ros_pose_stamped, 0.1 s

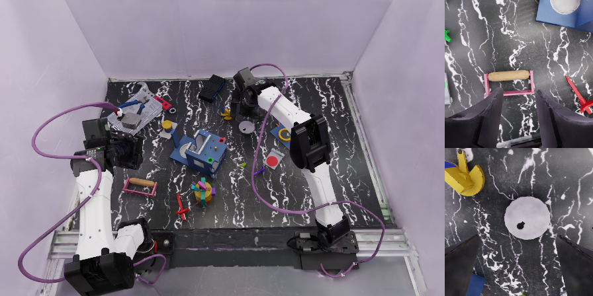R 474 -57 74, 43 4 -90, -8 -99 -8, 86. L 229 315 204, 62 -17 -77, -27 -96 0, 35. Camera -178 29 962, 50 1 -87, -1 -100 -1
right_pose: {position: {x: 0.4743, y: -0.0573, z: 0.0743}, orientation: {x: -0.974, y: 0.049, z: -0.220, w: 0.031}}
right_gripper: {position: 0.0859}
left_pose: {position: {x: 0.2288, y: 0.3150, z: 0.2039}, orientation: {x: 0.931, y: -0.128, z: 0.338, w: 0.045}}
left_gripper: {position: 0.0347}

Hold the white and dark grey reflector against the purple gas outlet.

right_pose: {position: {x: 0.4693, y: -0.0643, z: 0.0605}, orientation: {x: -0.976, y: 0.059, z: -0.209, w: 0.014}}
right_gripper: {position: 0.0862}
left_gripper: {position: 0.0348}
